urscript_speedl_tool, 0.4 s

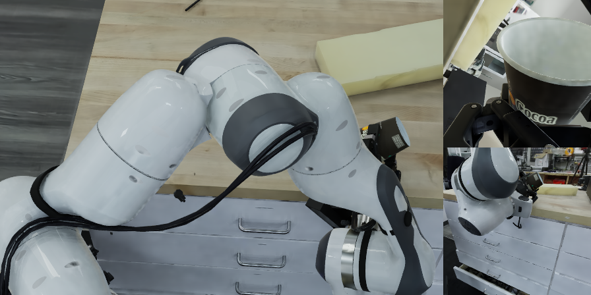R 302 1025 830, 23 -20 95, -57 -82 -3, 73. Camera 1298, 0 79 62, 100 0 0

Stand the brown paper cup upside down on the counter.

speedl(in_tool([0.044, 0.013, -0.010, -0.49, 0.00, -1.22]), a=5)
rq_move(45)
